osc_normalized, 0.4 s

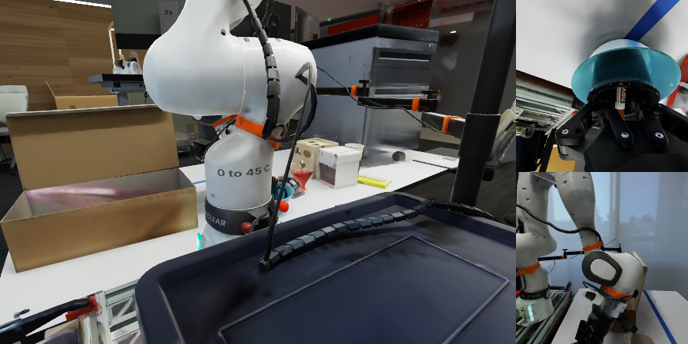R 259 -242 83, -47 -29 -83, 55 -84 -2, 35. Camera -372 213 376, 79 -54 -31, -56 -83 0

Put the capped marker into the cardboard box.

[-0.011, -0.006, 0.063, 0.001, 0.002, 0.006, 0.99]
